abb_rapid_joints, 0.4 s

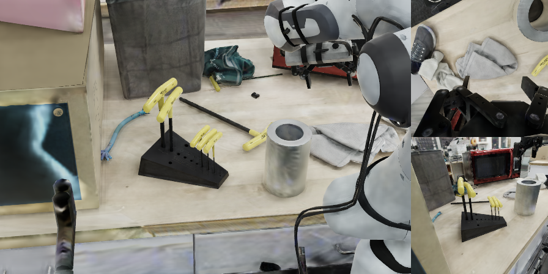R joints -9 -25 15 -142 -13 120 31, 428 -8 227, 8 -30 -95, 38 89 -25, 87. Camera -706 421 996, 78 -10 -61, -13 -99 0
MoveAbsJ [-8.8,-25.0,15.5,-141.6,-13.0,119.6,31.3], vmax, fine, tool0;
g_MoveTo 87.2;

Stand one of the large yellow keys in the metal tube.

MoveAbsJ [-5.2,-17.3,24.0,-125.4,-4.5,107.9,44.7], vmax, fine, tool0;
